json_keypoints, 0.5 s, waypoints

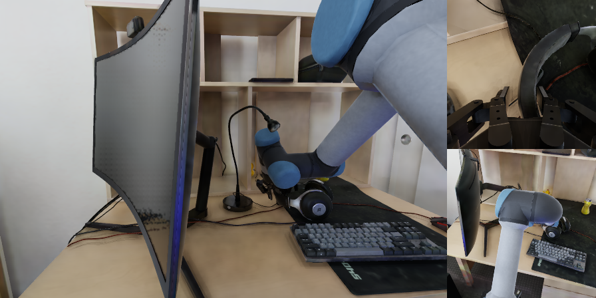R 771 63 46, 40 -32 -86, -44 -89 13, 37. Camera 22 393 375, 97 -16 -18, -16 -99 -1
{"arm": {"points": [723.0, 101.3, 148.6, 784.0, 88.2, 42.1, 759.0, 37.3, 49.5]}}

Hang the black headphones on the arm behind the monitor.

{"arm": {"points": [723.1, 99.5, 148.2, 776.0, 70.2, 44.0, 767.0, 52.0, 46.6]}}
